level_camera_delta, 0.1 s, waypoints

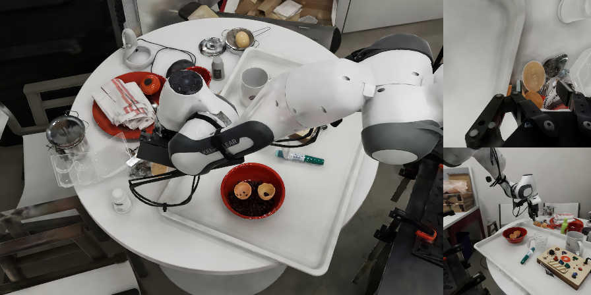R -162 1074 713, -26 96 8, -95 -27 16, 54. Camera 1148, 0 82 57, 100 1 0

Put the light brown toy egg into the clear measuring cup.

R493526506502491501499
